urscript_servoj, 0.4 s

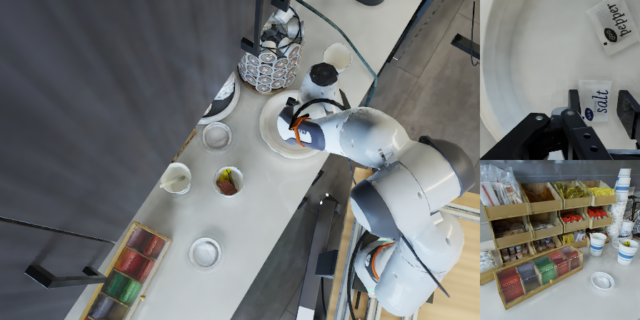R joints -24 17 -24 -138 16 153 38, 322 -380 14, 0 0 -100, 98 -18 0, 37. Camera 393 120 1389, 6 -22 -97, -96 -27 0
servoj([-0.4103, 0.2903, -0.4255, -2.4039, 0.2765, 2.6678, 0.6707])
rq_move(149)

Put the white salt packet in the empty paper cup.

servoj([-0.4105, 0.2880, -0.4253, -2.4039, 0.2765, 2.6678, 0.6707])
rq_move(255)
